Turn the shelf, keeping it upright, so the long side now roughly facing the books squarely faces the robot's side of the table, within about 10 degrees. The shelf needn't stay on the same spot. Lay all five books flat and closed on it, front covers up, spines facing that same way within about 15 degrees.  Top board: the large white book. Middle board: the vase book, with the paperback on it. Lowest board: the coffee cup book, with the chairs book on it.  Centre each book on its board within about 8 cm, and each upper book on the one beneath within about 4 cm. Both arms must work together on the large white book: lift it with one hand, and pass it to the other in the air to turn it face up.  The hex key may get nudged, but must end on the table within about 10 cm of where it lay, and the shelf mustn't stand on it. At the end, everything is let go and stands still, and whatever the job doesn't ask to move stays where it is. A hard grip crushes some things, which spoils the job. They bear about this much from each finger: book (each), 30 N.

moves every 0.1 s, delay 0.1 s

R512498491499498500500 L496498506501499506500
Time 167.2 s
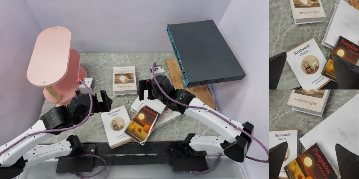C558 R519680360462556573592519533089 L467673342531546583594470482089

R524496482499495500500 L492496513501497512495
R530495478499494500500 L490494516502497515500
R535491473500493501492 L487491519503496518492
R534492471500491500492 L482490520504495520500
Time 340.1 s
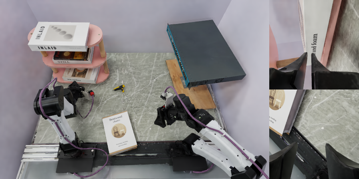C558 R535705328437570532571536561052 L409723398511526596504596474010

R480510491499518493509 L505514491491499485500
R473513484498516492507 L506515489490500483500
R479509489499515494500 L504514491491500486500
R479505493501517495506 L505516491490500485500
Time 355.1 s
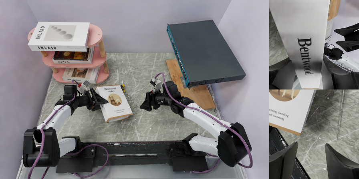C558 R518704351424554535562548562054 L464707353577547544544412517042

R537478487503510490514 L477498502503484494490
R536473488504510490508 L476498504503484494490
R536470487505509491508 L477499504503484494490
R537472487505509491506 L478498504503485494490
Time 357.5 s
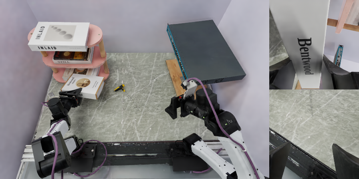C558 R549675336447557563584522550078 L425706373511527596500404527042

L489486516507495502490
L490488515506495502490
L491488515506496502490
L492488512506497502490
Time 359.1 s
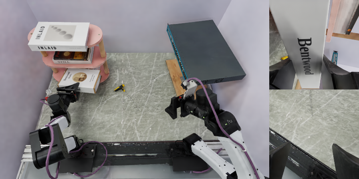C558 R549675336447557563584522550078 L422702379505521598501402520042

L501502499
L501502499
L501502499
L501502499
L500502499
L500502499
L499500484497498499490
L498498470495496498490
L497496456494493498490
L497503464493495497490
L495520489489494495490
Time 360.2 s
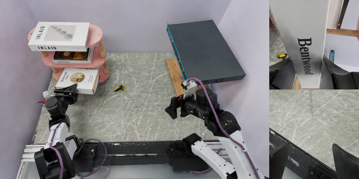C558 R549675336447557563584522550078 L421694371500516599502401516042

L493533514486494494490
L491532531487494494490
L488510539497494499490
L484486546508494504490
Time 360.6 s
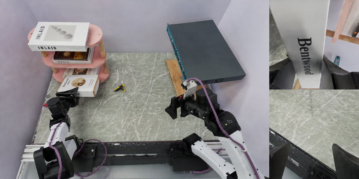C558 R549675336447557563584522550078 L421706373499533594494406533042

L483476550514494506490
L485480550514495505490
L487486548514495505490
L488490547513495504490
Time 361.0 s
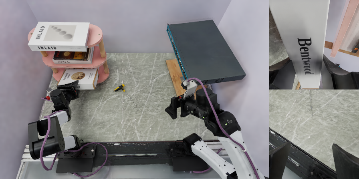C558 R549675336447557563584522550078 L418707386494530595496405530042

L489493546513495504490
L490496540512496503490
L491501534511496503490
L493506522509497502490
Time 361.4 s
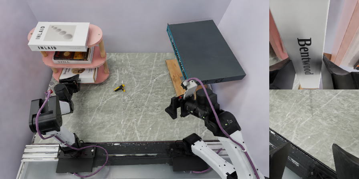C558 R549675336447557563584522550078 L415710400491523597497403523042

L495511514507498502490
L497513506504498501538
L498514501502499500538
L498514498501499500530
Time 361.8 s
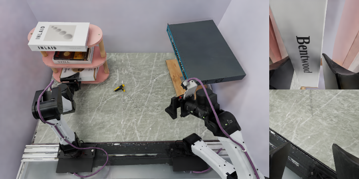C558 R549675336447557563584522550078 L414714404489518598498402518063

L499511496
L499508496
L499508495
L501502486501500501500
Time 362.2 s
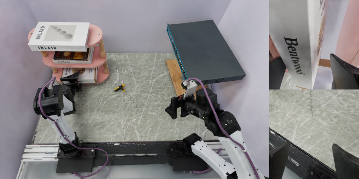C558 R549675336447557563584522550078 L414716404489516598498401516079

L502498479503501501500
L503498475503502501500
L500495478503502501500
L499493483502501501500
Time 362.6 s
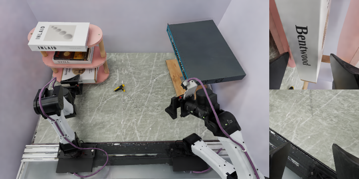C558 R549675336447557563584522550078 L415718400489516598498401516079

L497494485
L499495486
L498498486500500501500
L498500486
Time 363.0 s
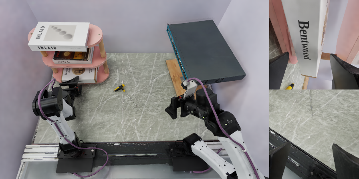C558 R549675336447557563584522550078 L415717396489516598498401516079

L498499487499500501500
L498498489
L499497491
L500498493
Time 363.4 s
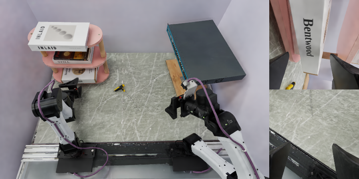C558 R549675336447557563584522550078 L414718394488517598498401517079

L500499494
L500499494
L500499495
L500499496
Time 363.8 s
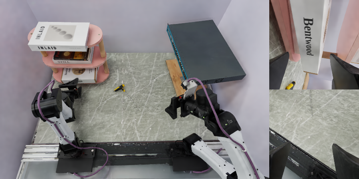C558 R549675336447557563584522550078 L414718393488517598497401517079

L500499498
hold
hold
hold
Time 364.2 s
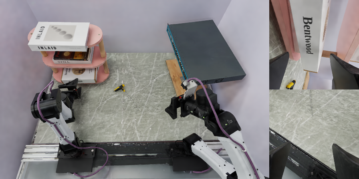C558 R549675336447557563584522550078 L414717392489517598498401517079

hold
L500499498500500500492
L501499497501500500492
L501502495499500499484
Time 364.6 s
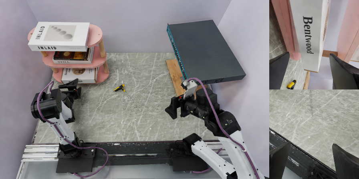C558 R549675336447557563584522550078 L414717392489517598499401517074

L501505495498500499484
L499506497496500499484
L498507499495500498484
L495506505494499498484
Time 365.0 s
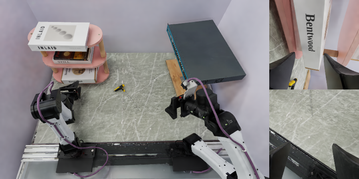C558 R549675336447557563584522550078 L414718391489518598499402518053

L492507511493499498484
L491506521494498498484
L491504528496498499484
L494505531497498499484
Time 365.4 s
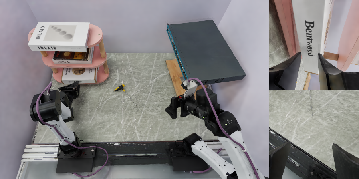C558 R549675336447557563584522550078 L412717394489520597498402520030

L496510531496498499484
L499511533496499499488
L501510532497500499494
L501511524497499498500
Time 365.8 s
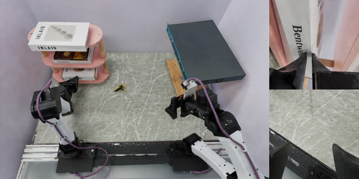C558 R549675336447557563584522550078 L411714403489517598499402517010

L500511507496499498500
L500511494496498498500
L500511488495498498500
L500509486496498498500
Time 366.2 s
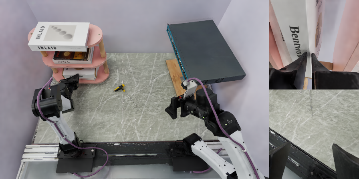C558 R549675336447557563584522550078 L411714406490517598500401517010

L500507487496498498500
L500505489497499498500
L499502490
L498501491
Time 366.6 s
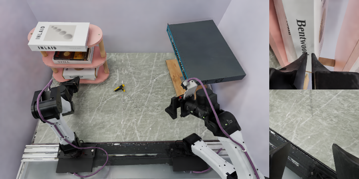C558 R549675336447557563584522550078 L412715402490519598499402519010

L499502491
L500503494
L500503497
L500503499
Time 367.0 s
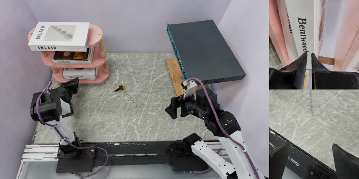C558 R549675336447557563584522550078 L412714399489519598499402519010

L500503500
L500503500
L500503500
L500503500
L500502500
hold
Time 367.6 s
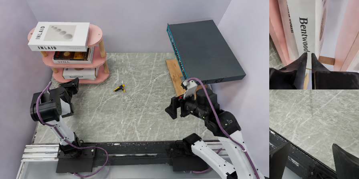C558 R549675336447557563584522550078 L412715399489520597498402520010

hold
hold
hold
hold
